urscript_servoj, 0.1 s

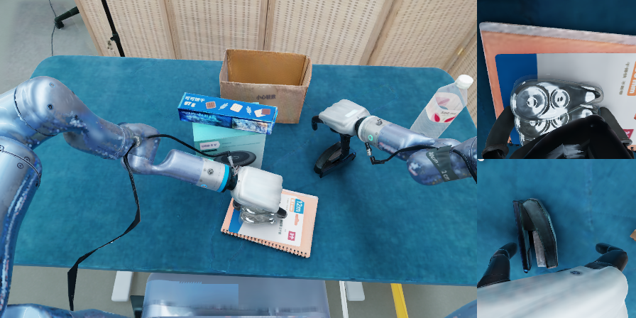R joints 57 -74 1 -74 -67 31 -8, 502 -212 55, 0 0 -100, 84 55 0, 97, tips 10 72 135, 4 155 141, -8 83 87, -26 81 81, -40 82 67. L joints -79 -94 6 -63 122 50 -6, 313 -35 27, -17 3 -99, -16 -99 0, 83, tips 19 82 125, 32 152 135, 33 87 88, 41 86 64, 54 83 51. Camera 0 0 697, 56 2 -83, 6 -100 1
servoj([1.0009, -1.2848, 0.0242, -1.2959, -1.1661, 0.5440, -0.1468]) # right
rq_move(19) # right
set_thumb([0.010, 0.072, 0.135]) # right
set_index([0.004, 0.155, 0.141]) # right
set_middle([-0.008, 0.083, 0.087]) # right
set_ring([-0.026, 0.081, 0.081]) # right
set_little([-0.040, 0.082, 0.067]) # right
servoj([-1.3785, -1.6475, 0.0997, -1.0989, 2.1353, 0.8789, -0.1102]) # left
rq_move(51) # left
set_thumb([0.019, 0.082, 0.125]) # left
set_index([0.032, 0.152, 0.135]) # left
set_middle([0.033, 0.087, 0.088]) # left
set_ring([0.041, 0.086, 0.064]) # left
set_little([0.054, 0.083, 0.051]) # left

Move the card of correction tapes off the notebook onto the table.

servoj([1.0047, -1.2799, 0.0277, -1.3002, -1.1658, 0.5458, -0.1476]) # right
rq_move(5) # right
set_thumb([0.010, 0.073, 0.135]) # right
set_index([0.004, 0.154, 0.141]) # right
servoj([-1.3971, -1.5916, 0.0864, -1.1673, 2.1236, 0.8595, -0.1044]) # left
rq_move(160) # left
set_thumb([0.019, 0.082, 0.126]) # left
set_index([0.032, 0.151, 0.135]) # left
